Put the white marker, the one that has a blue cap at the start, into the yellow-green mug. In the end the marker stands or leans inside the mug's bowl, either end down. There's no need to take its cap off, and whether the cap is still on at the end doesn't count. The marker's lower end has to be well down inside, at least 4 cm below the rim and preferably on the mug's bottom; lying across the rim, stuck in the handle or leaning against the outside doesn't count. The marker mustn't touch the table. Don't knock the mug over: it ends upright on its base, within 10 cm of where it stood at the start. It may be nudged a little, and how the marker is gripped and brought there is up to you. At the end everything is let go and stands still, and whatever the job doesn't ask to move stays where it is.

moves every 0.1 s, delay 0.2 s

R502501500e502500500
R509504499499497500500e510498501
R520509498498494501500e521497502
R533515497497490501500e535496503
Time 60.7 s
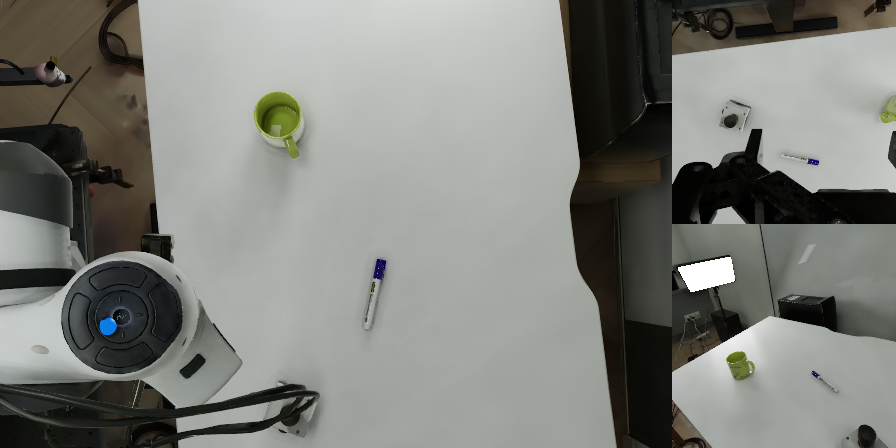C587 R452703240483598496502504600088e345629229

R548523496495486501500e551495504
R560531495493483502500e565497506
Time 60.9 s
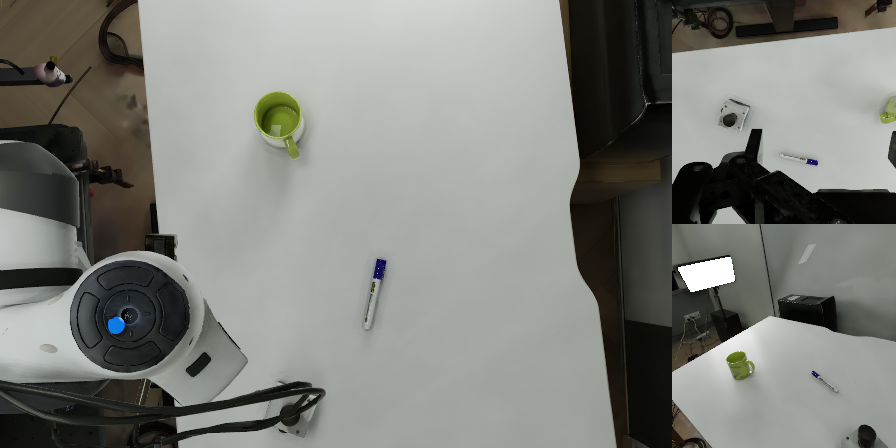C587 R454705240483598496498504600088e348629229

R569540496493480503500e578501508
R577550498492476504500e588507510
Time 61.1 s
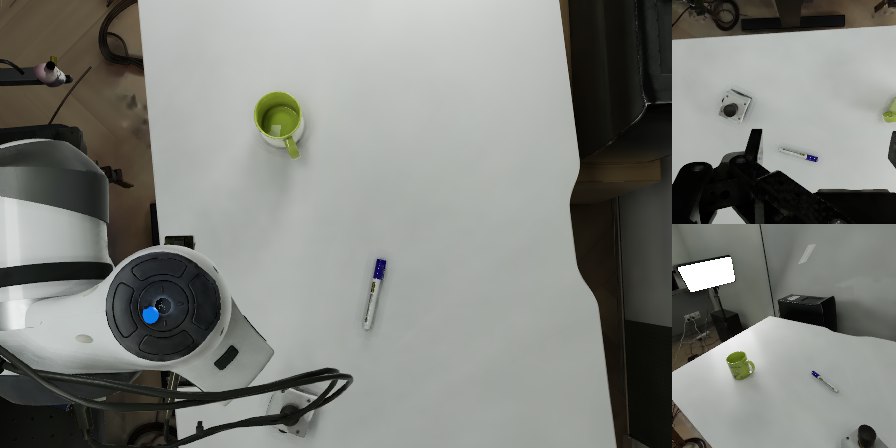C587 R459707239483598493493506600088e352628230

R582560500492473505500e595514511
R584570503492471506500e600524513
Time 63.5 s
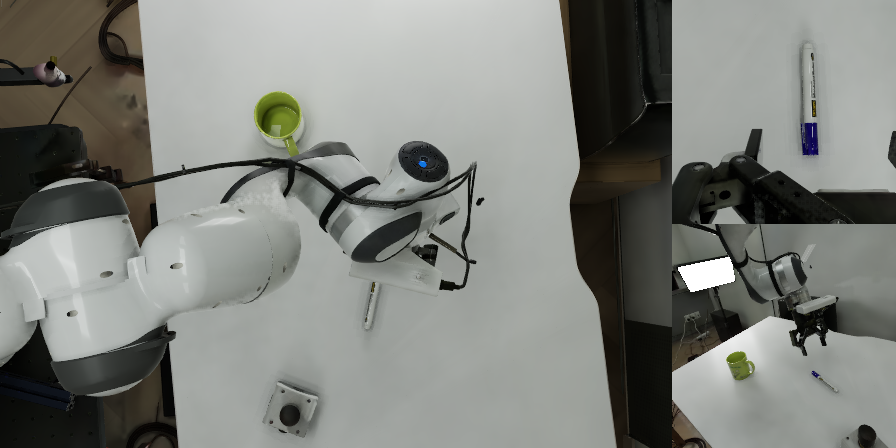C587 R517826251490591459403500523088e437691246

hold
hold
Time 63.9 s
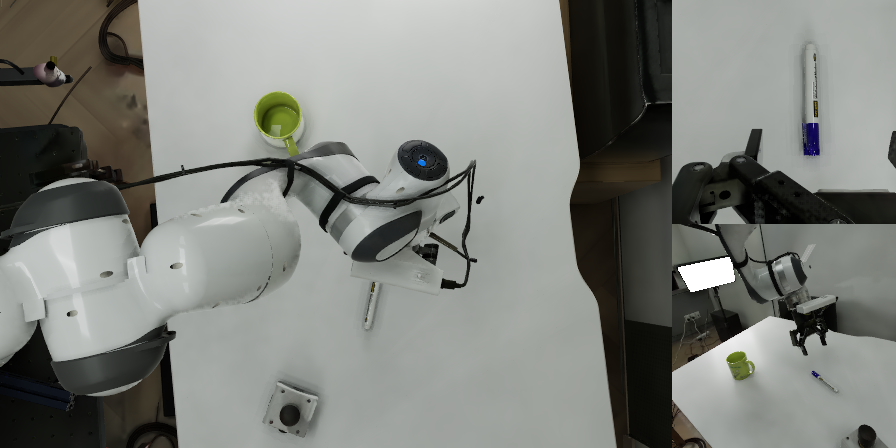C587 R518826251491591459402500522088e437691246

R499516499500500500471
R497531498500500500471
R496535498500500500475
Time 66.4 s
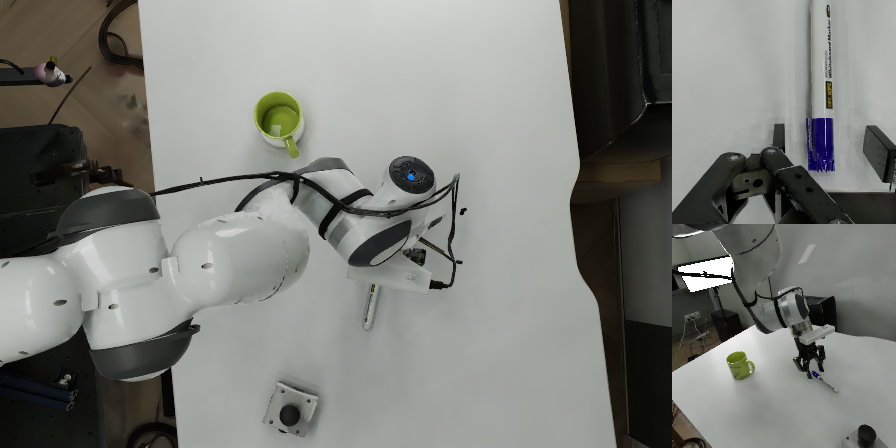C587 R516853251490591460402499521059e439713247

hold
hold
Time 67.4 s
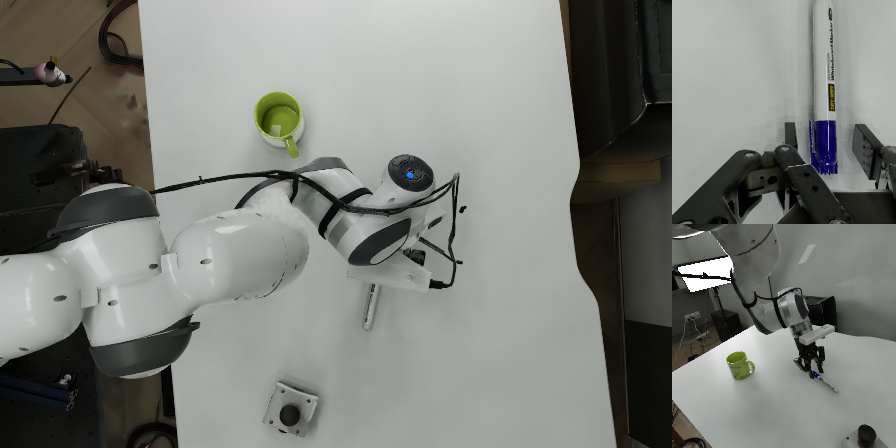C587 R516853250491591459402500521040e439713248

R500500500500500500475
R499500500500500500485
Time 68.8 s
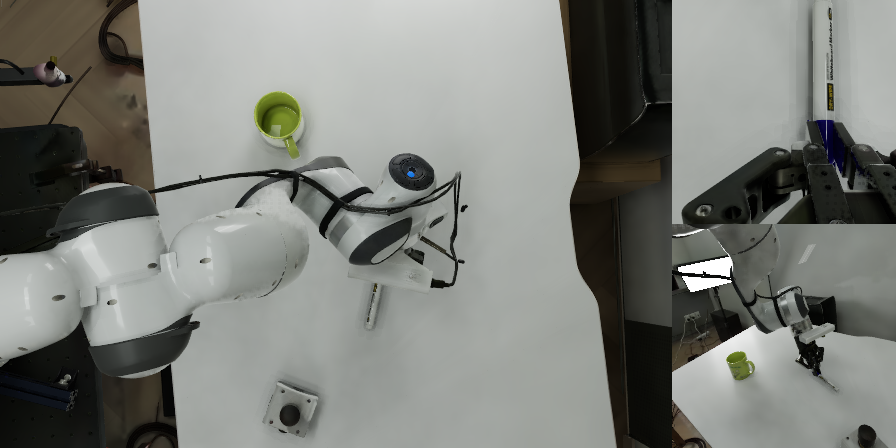C587 R518851251492591459402501521014e439712248

R479418515513498501490
R470418522518497501490
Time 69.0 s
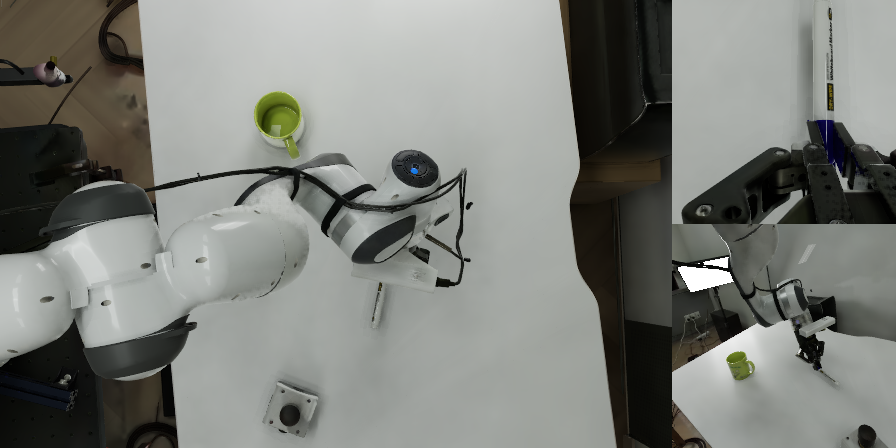C587 R520842252494591460402503521014e438703247

R469439516514496502490
R462446523515495502490
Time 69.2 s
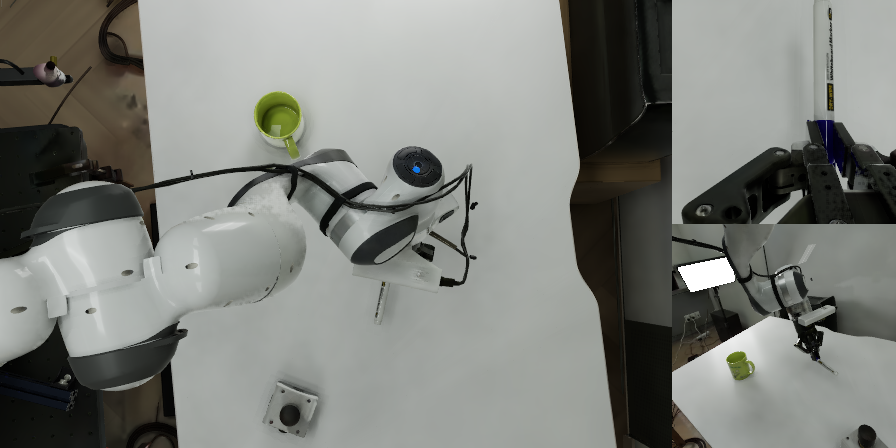C587 R520831256496594467402503521014e437693245

R458451532516495502490
R457457540516495501490
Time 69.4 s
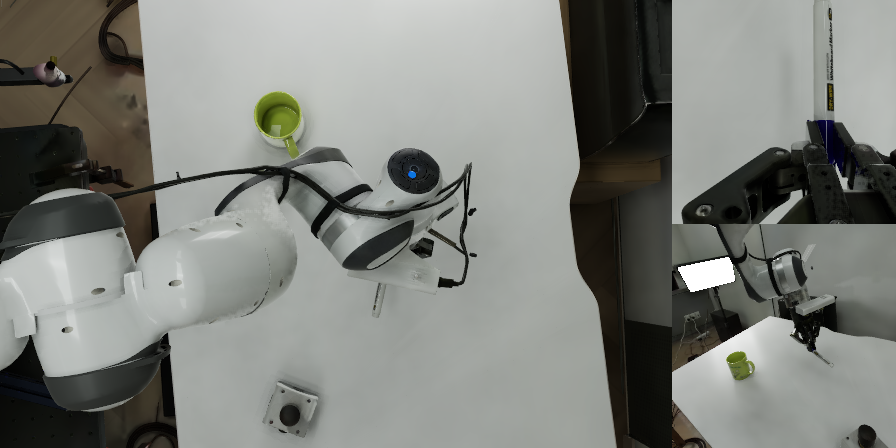C587 R518824258496596472402502520014e436685243

R459460540514495501490
R462463538513495500490
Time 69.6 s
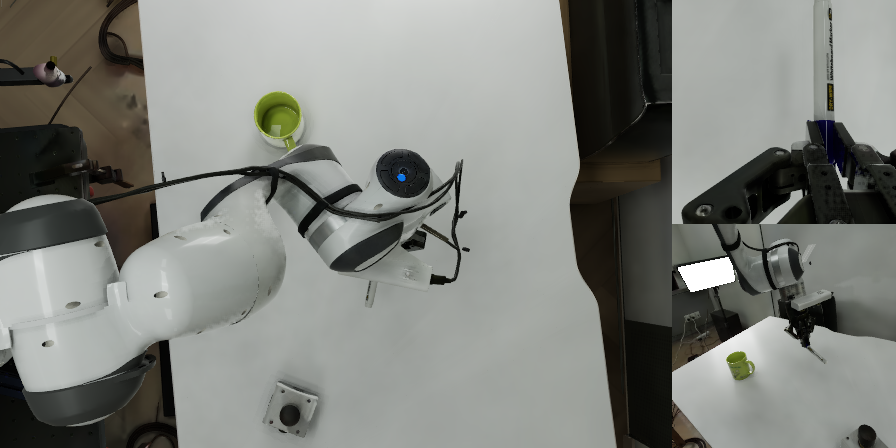C587 R513818265497598481402501519014e433677240

R470472524509495501490
R472476523508495500490
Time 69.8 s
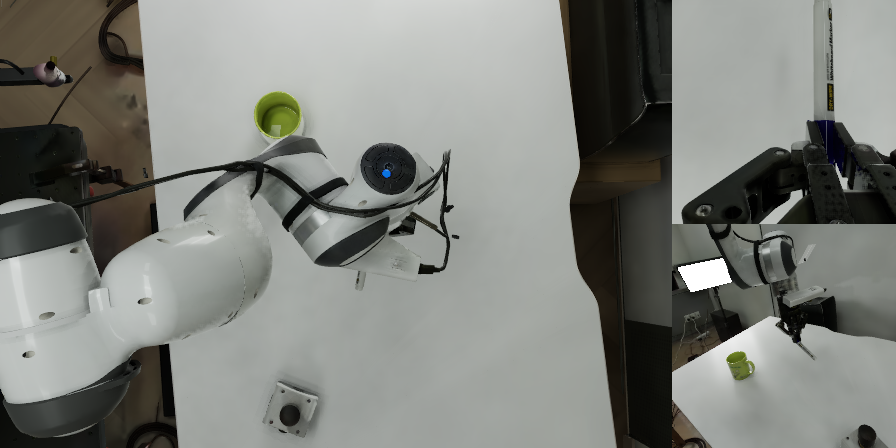C587 R510815270497599486402500519014e431673239

R472477526508495500490
R470477534510495500490
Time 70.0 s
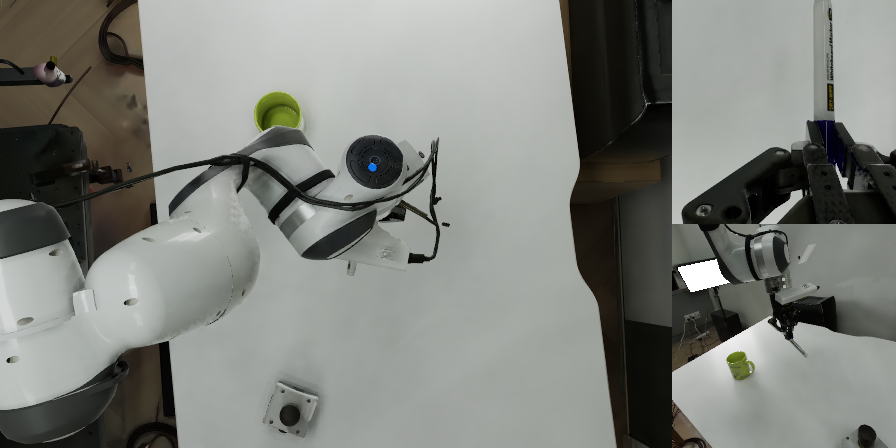C587 R507812275498599490402500518014e430670239

R475480525507496500490
R475480526507496500490
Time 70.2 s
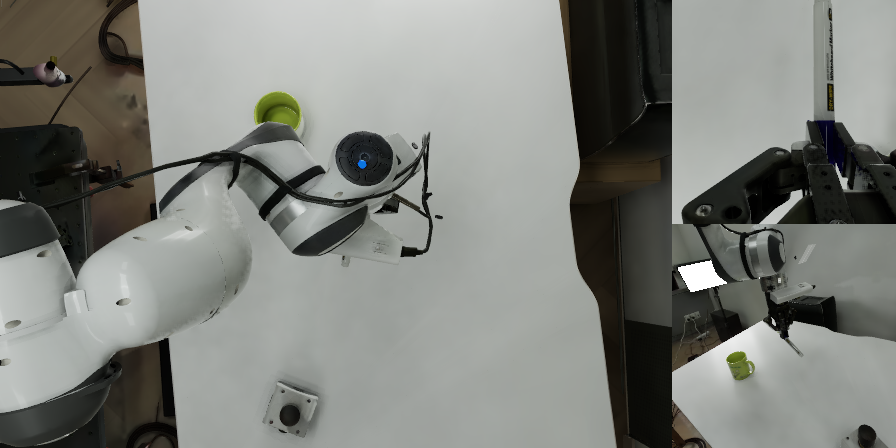C587 R503810281498600495401499516014e428667239

R475480528507496500490
R472480534509496499490
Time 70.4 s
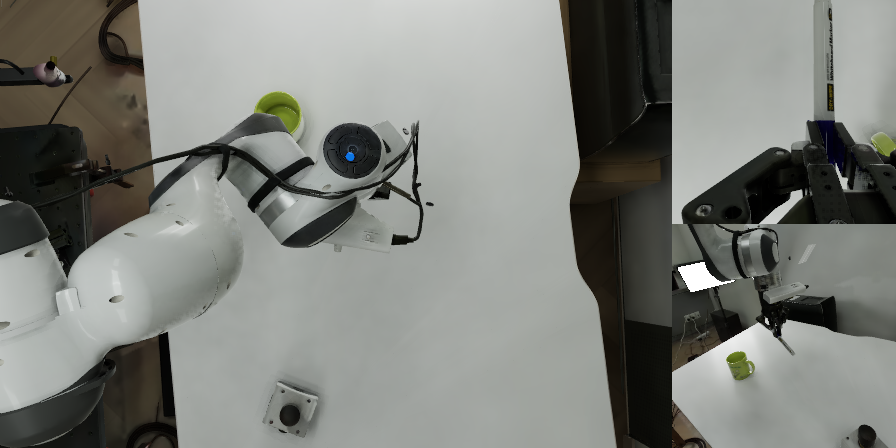C587 R501809284499600497401499516014e427666239

R477482525507497499490
R476483526506497499490
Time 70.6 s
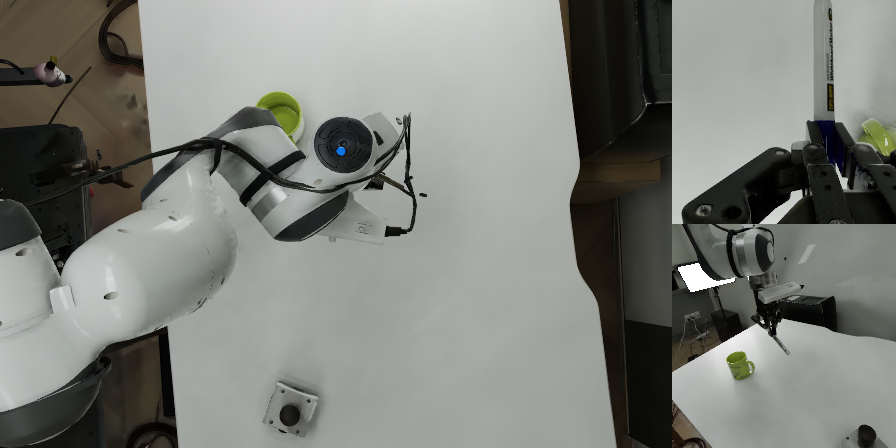C587 R497808291499600502401499514014e426664239

R476484528506497499490
R473484535507498499490
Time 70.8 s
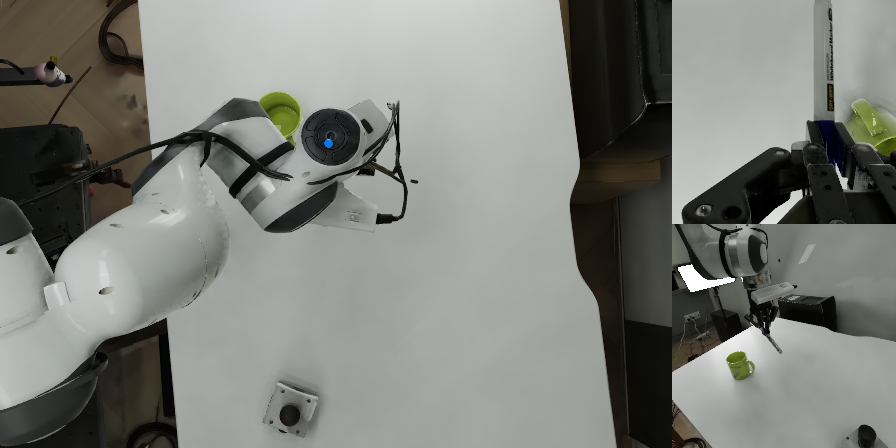C587 R495807294499600504401499513014e426664239

R478485526506498500490
R477485527506498499490
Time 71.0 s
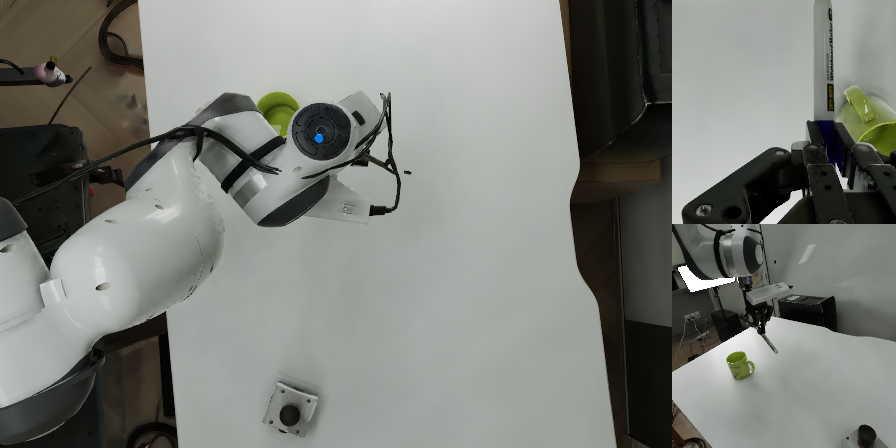C587 R492806299500600508401499512014e425663240

R477486529506498499490
R474486535507498499490
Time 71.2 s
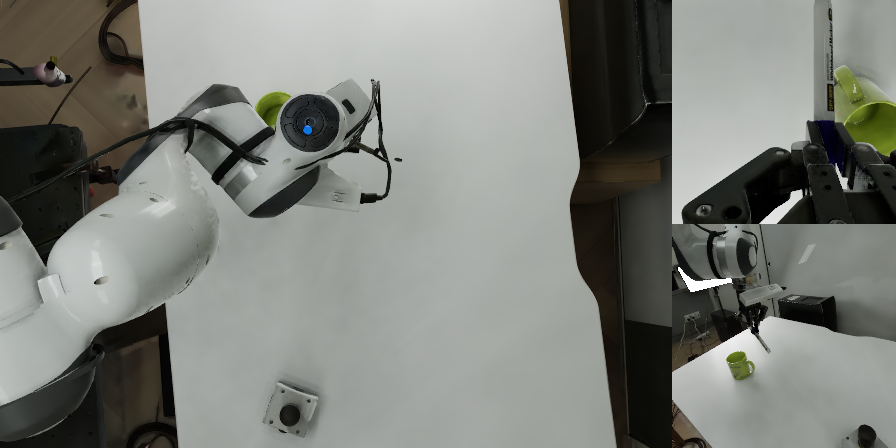C587 R489806304500599511401498512014e425663240

R479487526505498499490
R478488529505498499490
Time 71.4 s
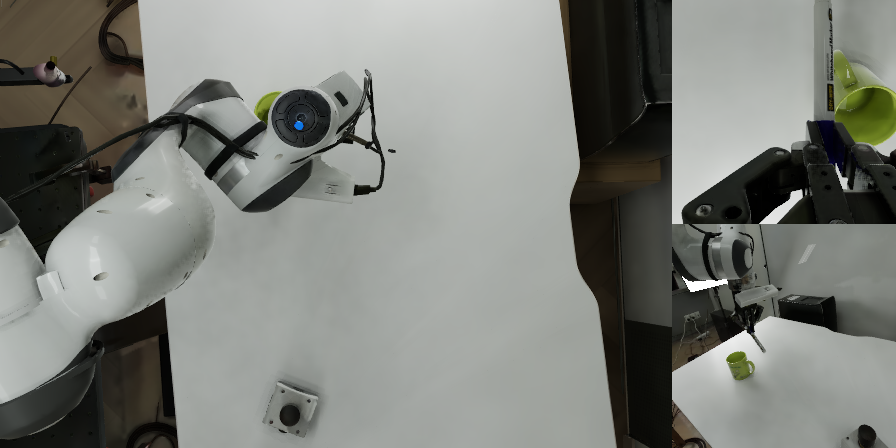C587 R486805310500599515401498511014e425663241

R478489532505498498490
R476490536506498498490
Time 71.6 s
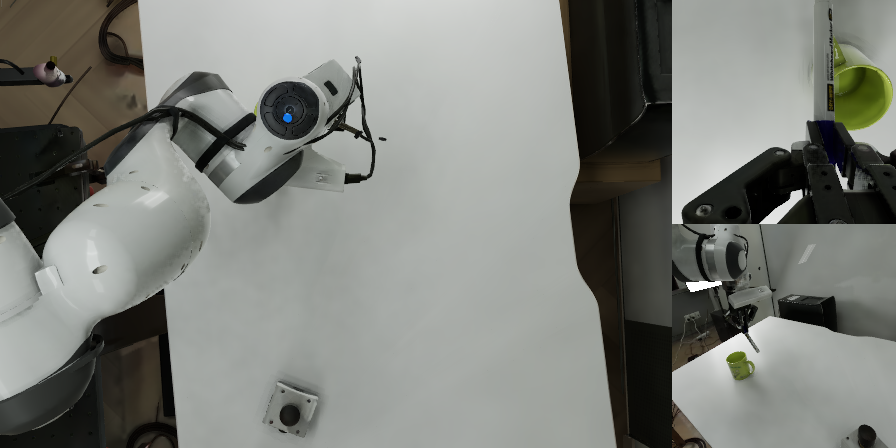C587 R483805314500598518401498510014e424662242

R480491529505498499490
R482492526505499499490
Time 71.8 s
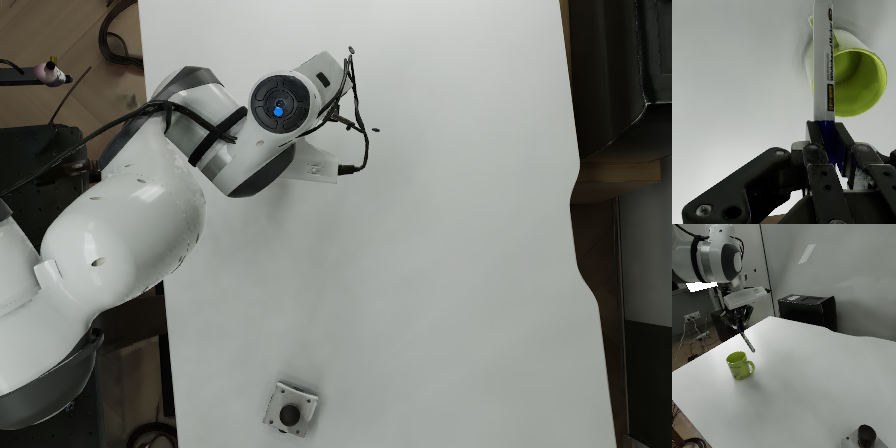C587 R481805318501598520400499510014e424662243

R485493523505499499490
R487495521505499499490
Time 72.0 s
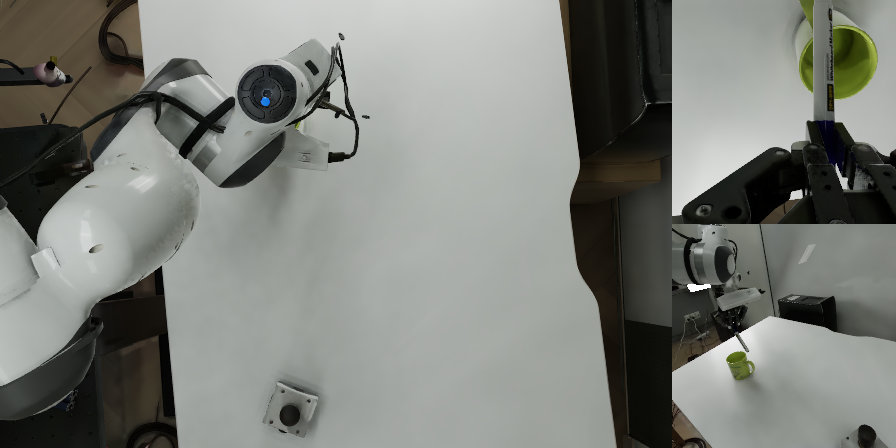C587 R478804323501597522400499509014e424662244

R487495520504499499490
R489496518503499499490
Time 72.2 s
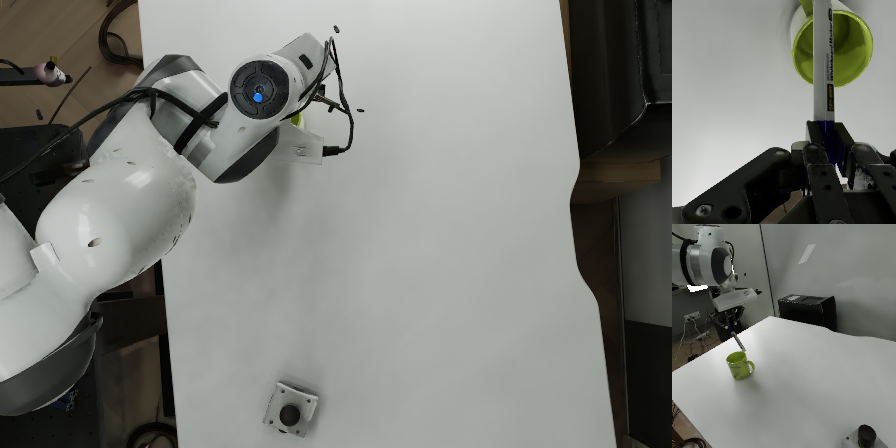C587 R476804326502597525400499509014e424662245

R490495515503498500490
R492495513503498500490
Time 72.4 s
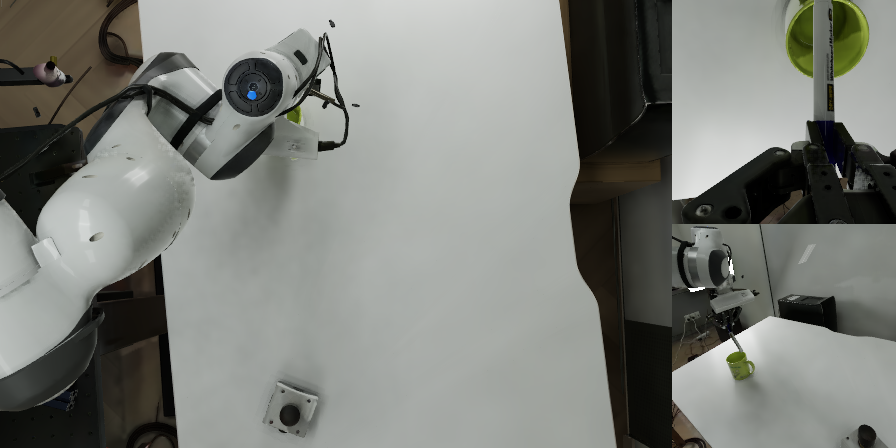C587 R475804328502596526400499509014e424663246

R493495512503499499490
R493495512503499499490
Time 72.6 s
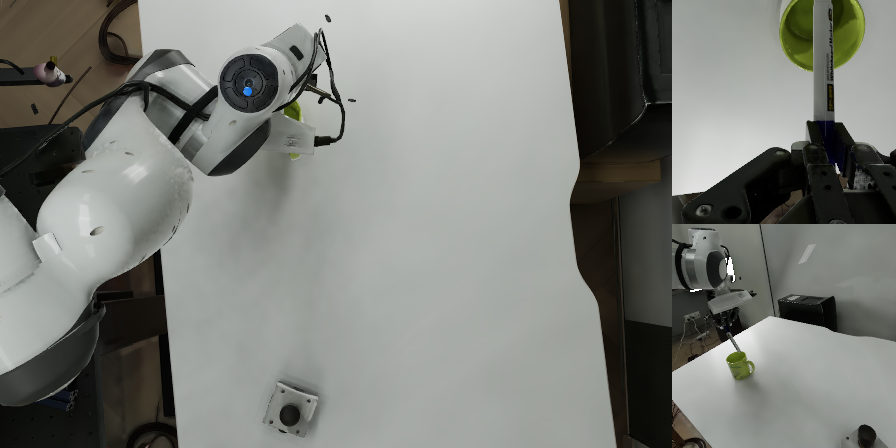C587 R473805330502596528400499509014e424663247

R492495512503499499490
R493494510
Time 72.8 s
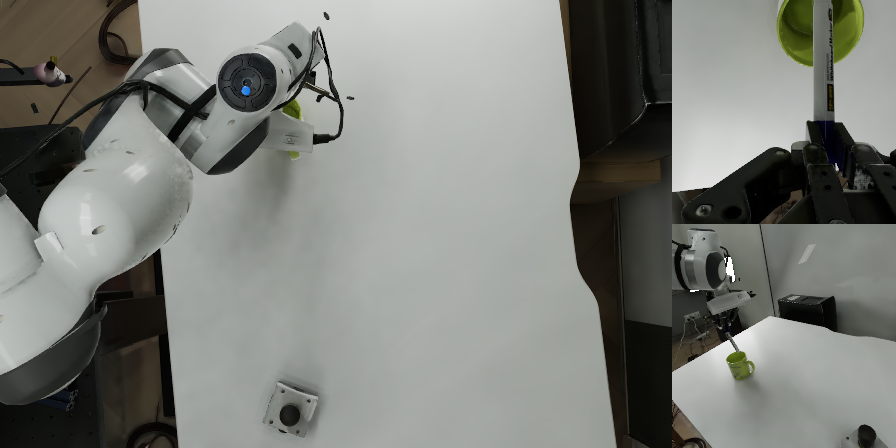C587 R473805331502596528400499509014e424664247

R495494507
R496494505
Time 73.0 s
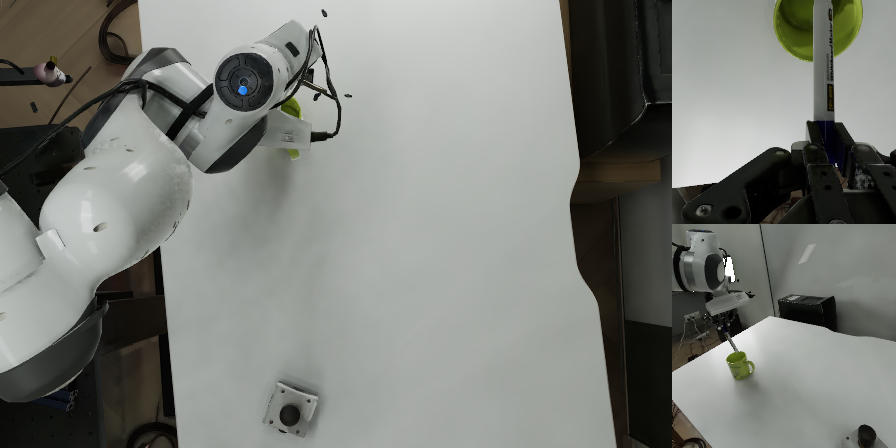C587 R472805333502595530400500509014e424664248

R497494504
R497494504
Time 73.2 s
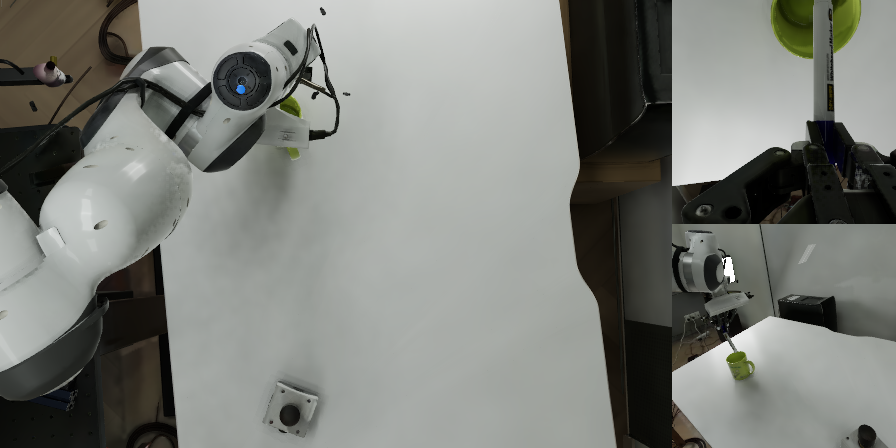C587 R472805333502595530400500509014e424664248

R497494504
R497494503
R498495501
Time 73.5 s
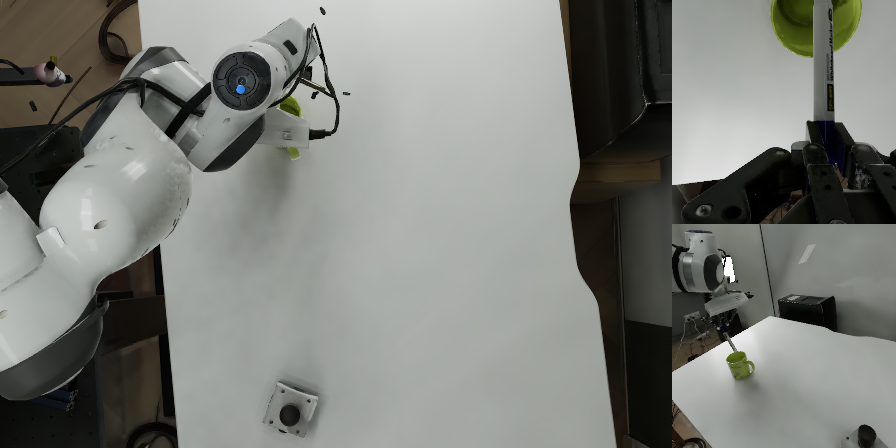C587 R472805334502595530400500509014e424664248

R499496499
R499496498
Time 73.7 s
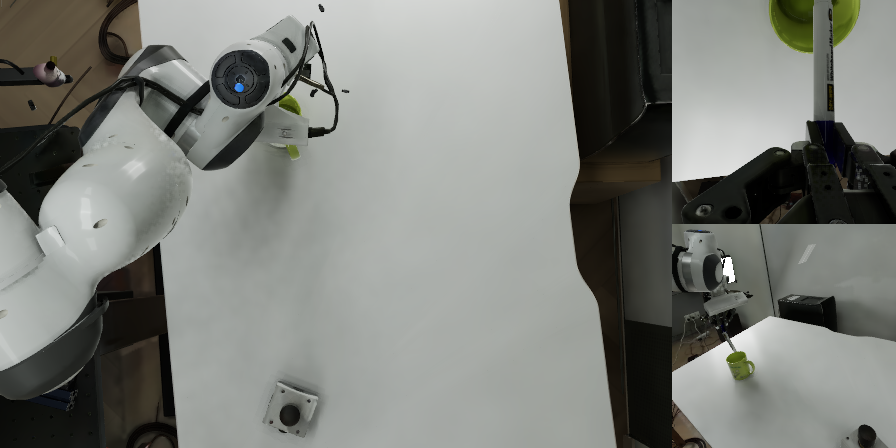C587 R471804335502595531400500508014e424664248

R500496497
R500497497
